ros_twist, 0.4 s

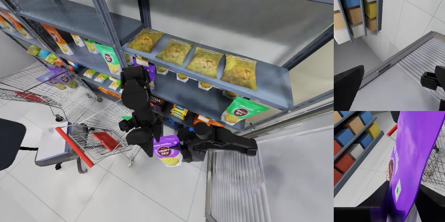R -121 -15 271, -56 70 -44, 83 45 -34, 23. L -179 37 449, -57 -59 -58, 64 12 -76, 86. Camera -213 -17 815, 43 19 -89, 45 -89 3

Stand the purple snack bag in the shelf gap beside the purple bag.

right_twist: {linear: {x: 0.000, y: 0.000, z: 0.000}, angular: {x: 0.00, y: 0.00, z: 0.00}}
right_gripper: {position: 0.017}
left_twist: {linear: {x: -0.125, y: 0.047, z: -0.072}, angular: {x: 0.38, y: 0.07, z: -0.19}}
left_gripper: {position: 0.086}
